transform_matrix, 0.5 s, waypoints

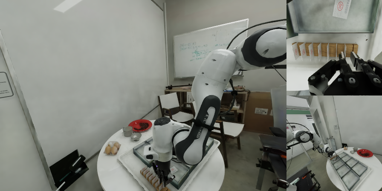R 608 167 58, 4 2 -100, -96 28 -3, 21. Camera 400 572 628, 55 -80 -24, -83 -55 -9
matrix: -0.279 -0.959 0.039 0.608 -0.960 0.280 0.020 0.167 -0.030 -0.032 -0.999 0.058; gripper: 0.021

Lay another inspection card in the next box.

matrix: -0.286 -0.958 0.033 0.611 -0.958 0.287 0.013 0.166 -0.022 -0.028 -0.999 0.041
